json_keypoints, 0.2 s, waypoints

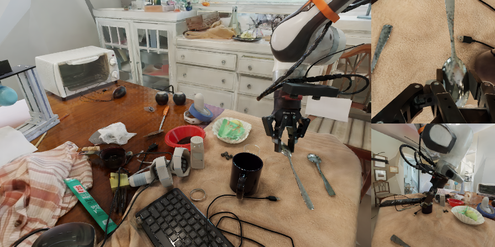R 425 -63 114, -21 43 -88, 76 64 13, 37. Camera 378 533 518, 46 -72 -51, -85 -53 -2
{"arm": {"points": [449.2, -113.8, 220.2, 402.7, -80.8, 110.7, 446.4, -44.3, 118.2]}}

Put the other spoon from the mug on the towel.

{"arm": {"points": [425.1, -138.3, 182.2, 389.3, -83.4, 81.2, 406.8, -73.2, 82.6]}}
